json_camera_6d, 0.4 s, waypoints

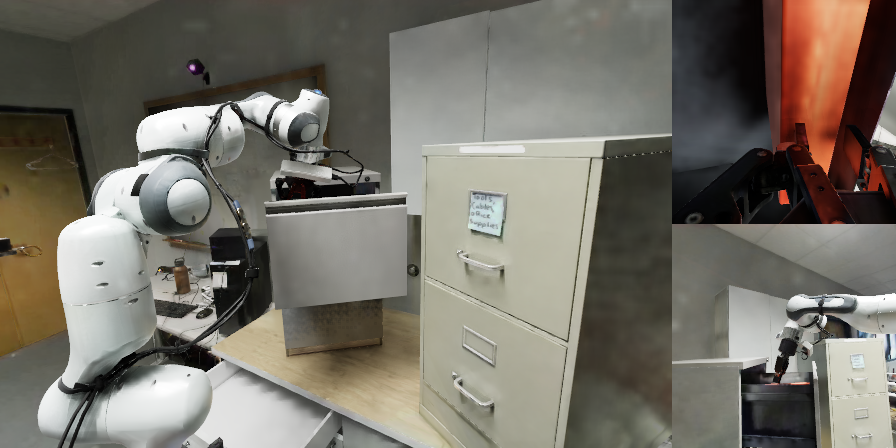R -129 -47 1019, -23 84 50, -97 -16 -17, 34. Camera 781, -5 -97 -23
{"arm": {"position": [-0.129, -0.047, 1.019], "rotation": [0.058, 0.522, -0.851, -0.972, -0.165, -0.167], "gripper": 0.034}}

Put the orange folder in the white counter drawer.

{"arm": {"position": [-0.122, -0.032, 1.025], "rotation": [0.086, 0.495, -0.865, -0.986, -0.084, -0.146], "gripper": 0.040}}
